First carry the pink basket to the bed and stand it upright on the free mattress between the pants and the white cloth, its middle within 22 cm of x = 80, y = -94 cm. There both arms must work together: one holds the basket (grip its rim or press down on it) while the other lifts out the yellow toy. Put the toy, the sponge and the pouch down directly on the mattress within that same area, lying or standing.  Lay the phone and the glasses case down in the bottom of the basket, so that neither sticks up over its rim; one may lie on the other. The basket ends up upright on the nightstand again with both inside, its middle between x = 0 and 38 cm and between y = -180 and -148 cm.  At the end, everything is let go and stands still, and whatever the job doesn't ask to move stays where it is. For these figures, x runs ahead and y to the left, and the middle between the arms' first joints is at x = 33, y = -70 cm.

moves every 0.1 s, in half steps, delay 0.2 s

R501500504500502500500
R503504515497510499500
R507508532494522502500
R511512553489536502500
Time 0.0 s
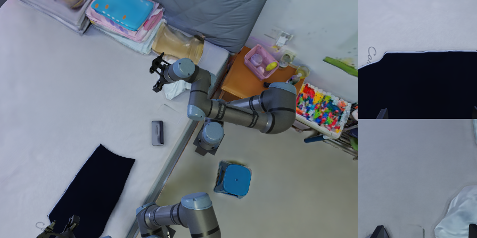C574 R472761376458588524549499587087 L377757202457587523551502586088

R518516577486552505500
R527522600482568505500
R541530625480582506500
R557538645477596508500
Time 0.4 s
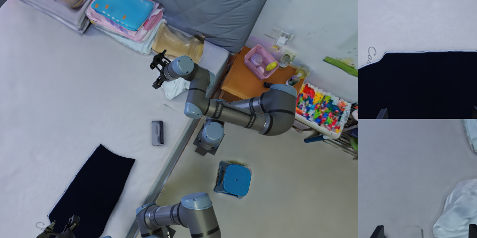C574 R474763382461588526560502580087 L377757202457587523551502586088

R575546664475610510500
R597554679473622514500
R620562692472632516500
R647570700473640518500
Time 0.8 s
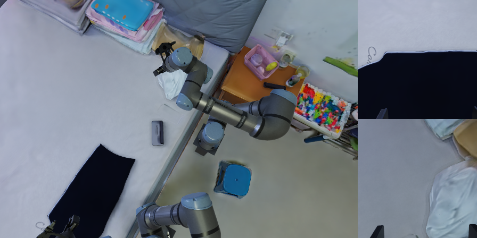C574 R479767396468590531582510556087 L377757202457587523551502586088

R620554653480608513500
R643562654481614515500
R669568654481620518500
R708582661480636521500
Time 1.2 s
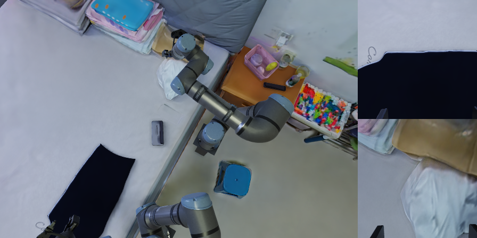C574 R495775421482592534598519498087 L377757202457587523551502586088

R673566627484610516500
R699576623485618517500
R724584614486626519500
R684568586490600514500
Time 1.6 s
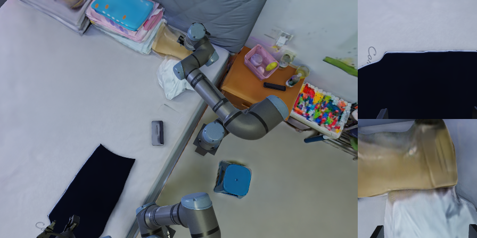C574 R516784439493594533583524450087 L377757202457587523551502586088

R715578582491612516500
R741586571492620517500
R697570552495596513500
R725580543493606514500
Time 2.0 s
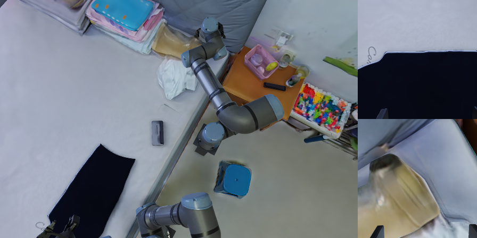C574 R537792450501595530555525420087 L377757202457587523551502586088

R745588527494612516500
R698572518496590512500
R718580505496598512500
R728584491497600514500
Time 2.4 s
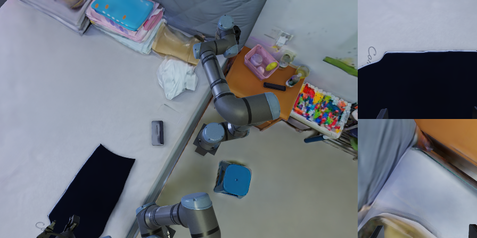C574 R567803457508597524507524403087 L377757202457587523551502586088

R744592475497608514500
R693572475498584511500
R691572465498584511500
R679570458498578508500
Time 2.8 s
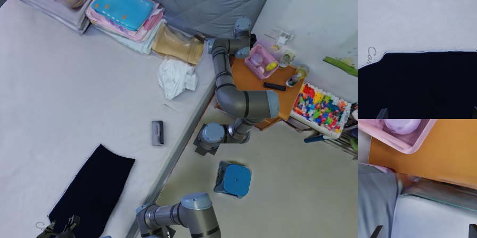C574 R594813456512598519466522409087 L377757202457587523551502586088

R675568452498578508500
R661564449500572507500
R634554452500560507500
R598540463501544504500
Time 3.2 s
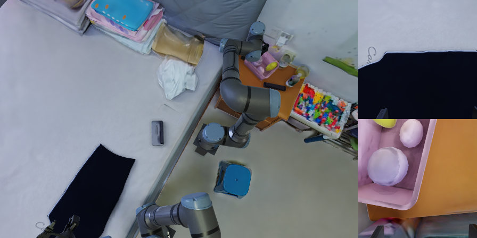C574 R617822451514598513436519425087 L377757202457587523551502586088

R563526475499528503500
R536516485501516502500
R518508495500508500500
R509504499
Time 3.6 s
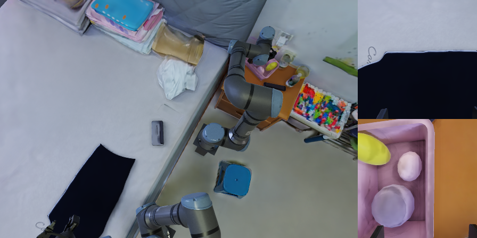C574 R630827446514598510422517440087 L377757202457587523551502586088

R504502499
hold
hold
hold
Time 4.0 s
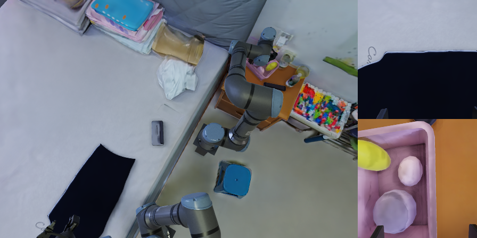C574 R631828446514599510421517442087 L377757202457587523551502586088

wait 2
R499510498498500504460
R497522495497498507460
R494534492494496509460
R492542491492494510490
R490546490491494511460
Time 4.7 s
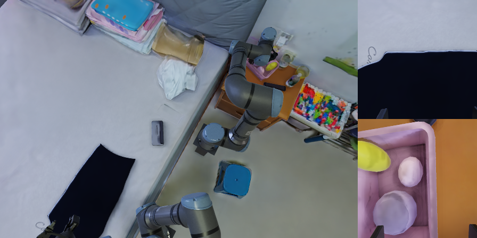C574 R632829446513599509420516442084 L377757202457587523551502586088

R490548490491494511476
R494548492494496509491
R497548495496498505492
R499548498498498504495
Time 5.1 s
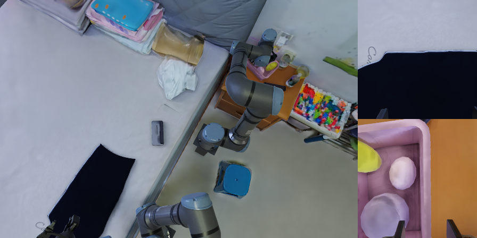C574 R631834445509599506421511440046 L377757202457587523551502586088

R500550500
R500552500
R502552499
R502542499
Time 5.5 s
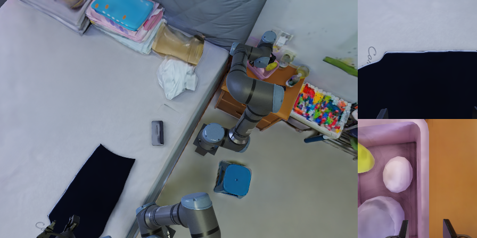C574 R631839444507600505421509439040 L377757202457587523551502586088

R502540499
R500538500
R500536500
R500534500
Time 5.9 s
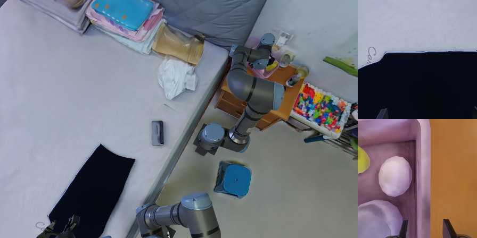C574 R631845445507600505421509439039 L377757202457587523551502586088

R500530500
R500528500
R499524498
R499520498
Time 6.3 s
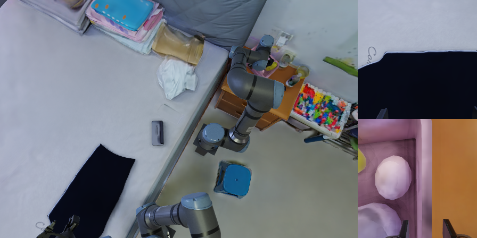C574 R631849445507600505421509439039 L377757202457587523551502586088

R499514498500500500461
R499510498500500500460
R499506498500500500461
R499504498
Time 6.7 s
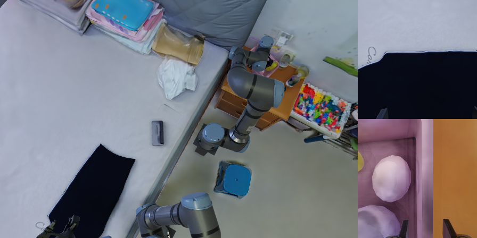C574 R631851445507600505421509439039 L377757202457587523551502586088

R499504498500500500468
R499502498500500500484
R499502498498500501488
R498502497498500501488
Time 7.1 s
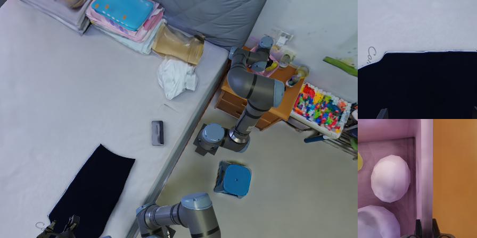C574 R631851445507600506421509439012 L377757202457587523551502586088

R498502497498500501488
R498502497
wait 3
R498476497502500499490
R498450497502500496490
R476418475
R455390455504500495490
R433378429
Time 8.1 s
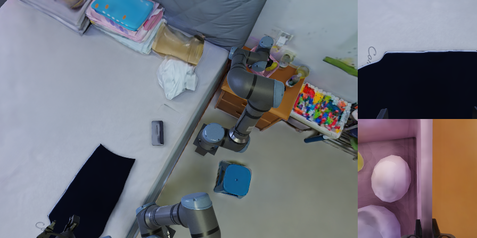C574 R631849444507600505421509439012 L377757202457587523551502586088

R415376410
R430404424
R423406419
R420406414
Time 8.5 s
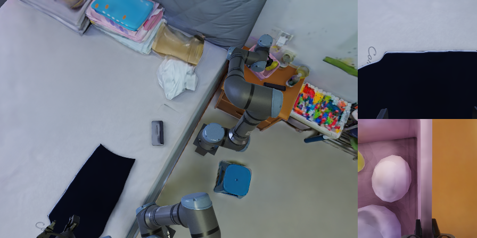C574 R624836437509599507421511439012 L377757202457587523551502586088

R411398404
R402390395
R422414417
R421412416
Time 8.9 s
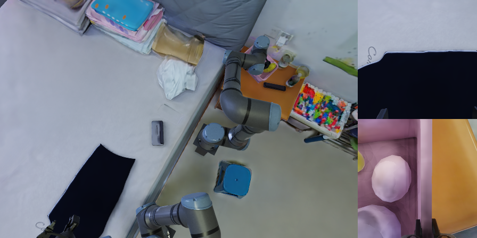C574 R615825427509599507421511439012 L377757202457587523551502586088

R419410412
R409400402
R402390395
R424414416
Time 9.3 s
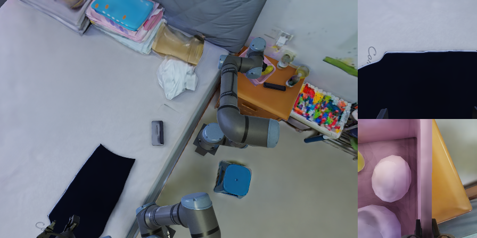C574 R605814417509599507421511439012 L377757202457587523551502586088

R448440441
R471466464
R485482481
R494492492
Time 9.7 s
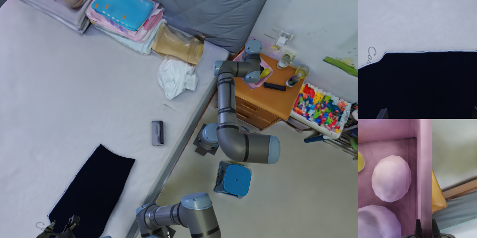C574 R595803406509599507421512439012 L377757202457587523551502586088

hold
R503504505
R506506508
R506506508
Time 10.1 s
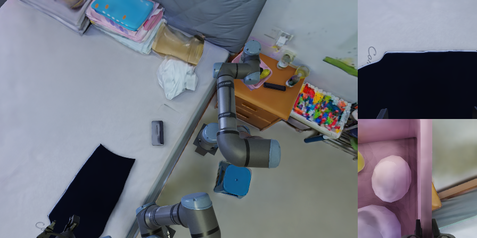C574 R593801404509599507422512439012 L377757202457587523551502586088

R504506507
R503504505
hold
hold
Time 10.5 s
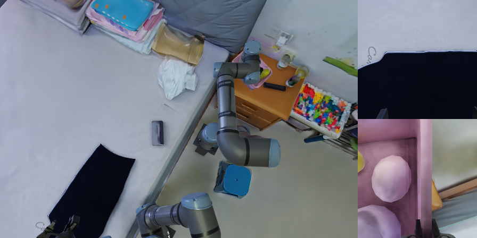C574 R594801405509599507422512439012 L377757202457587523551502586088

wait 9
R497500502500498500490
R486500512500490500490
R470502523500478500490
R448502540500464500490
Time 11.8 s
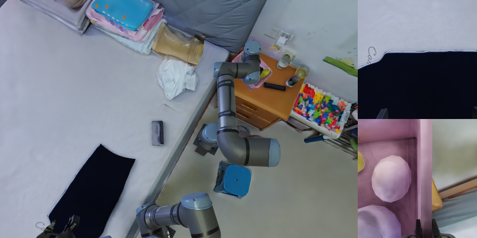C574 R594801405509599507422512439012 L377757202457587523551502586088

R422504555497448499490
R396506571497432499490
R368508580496416501490
R340510584496404501490
